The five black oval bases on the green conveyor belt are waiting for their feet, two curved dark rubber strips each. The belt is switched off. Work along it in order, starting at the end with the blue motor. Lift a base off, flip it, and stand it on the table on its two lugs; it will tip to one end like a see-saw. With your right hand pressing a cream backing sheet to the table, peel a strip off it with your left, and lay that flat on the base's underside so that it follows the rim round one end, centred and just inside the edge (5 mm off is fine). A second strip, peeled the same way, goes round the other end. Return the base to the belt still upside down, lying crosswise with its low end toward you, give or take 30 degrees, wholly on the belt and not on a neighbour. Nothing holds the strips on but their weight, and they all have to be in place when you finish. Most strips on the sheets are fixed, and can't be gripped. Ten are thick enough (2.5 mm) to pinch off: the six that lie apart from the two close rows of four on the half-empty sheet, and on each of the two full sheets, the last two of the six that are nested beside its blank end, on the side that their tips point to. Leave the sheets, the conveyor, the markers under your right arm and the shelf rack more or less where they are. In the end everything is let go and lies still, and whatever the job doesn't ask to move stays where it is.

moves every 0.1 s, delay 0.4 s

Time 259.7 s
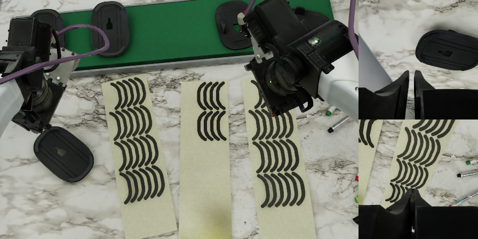C567 R525681331489595530592499538000 L412689329474594522590532470009

L510499489515474500500
L510498491516474500500
L510498493517474500500
L509497494518474500500
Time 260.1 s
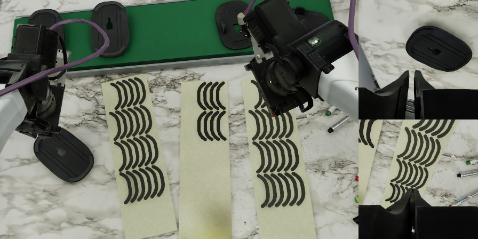C567 R525681331489595530592499538000 L415689325470593523595532495009

L509498493518475500500
L508498493518475500500
L508498493519475499500
L507499494519474499500
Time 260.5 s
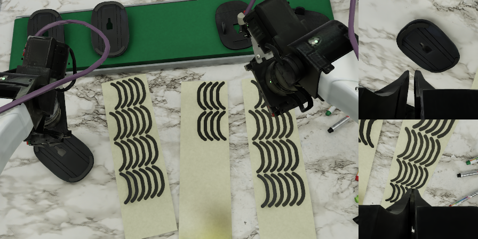C567 R525681331489595530592499538000 L419690322466591526593529521009

L507500494519475499500
L507501494519475499500
L507505495519476499500
L506508495519476499500
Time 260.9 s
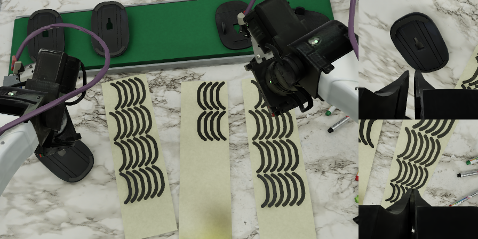C567 R525681331489595530592499538000 L422691320462588529586522545009

L503513497516481500500
L500515499513486501500
L498514502510491502500
L497511503509494502500
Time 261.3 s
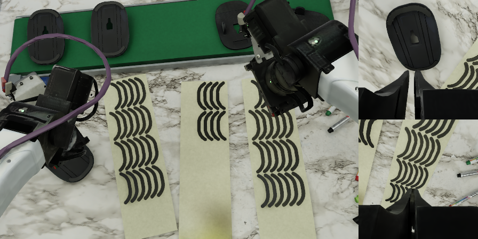C567 R525681331489595530592499538000 L425693317458585532574512566009

L498506504507497503500
L498506503505499503500
L498505503504500504500
L497507501503500504500
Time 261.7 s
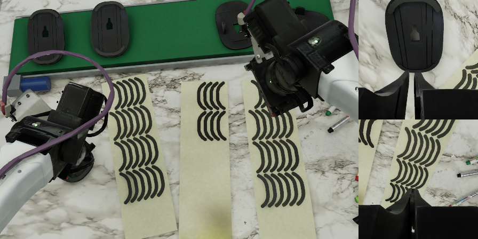C567 R525681331489595530592499538000 L426698316455583533565504576009

L496509500502500504500
L496510500501501505500
L496508500501501505500
L497505500501501505500
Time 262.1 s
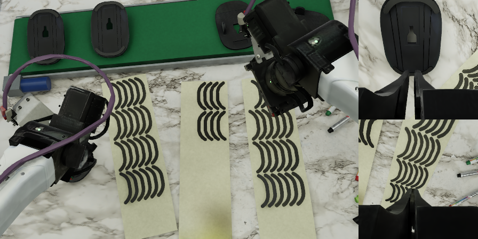C567 R525681331489595530592499538000 L427701317456582535563501578009

L496502500501501505500
L496500499501501505500
L496501498501501505500
L496501498500501505500
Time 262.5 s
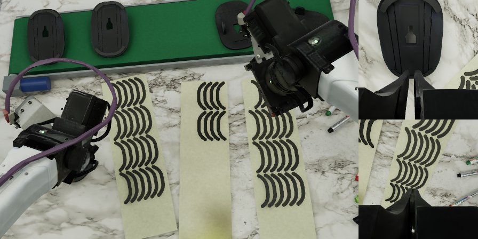C567 R525681331489595530592499538000 L427703317456582535562500578009

L496501498500501504500
L497499499
L498500499
hold
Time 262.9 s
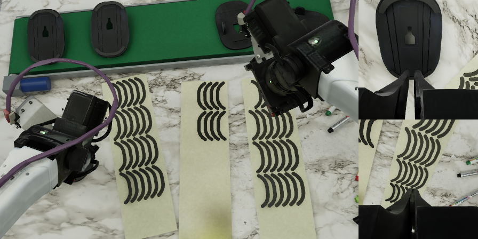C567 R525681331489595530592499538000 L426703317455582536563500578009

hold
hold
hold
L500500500500500500540
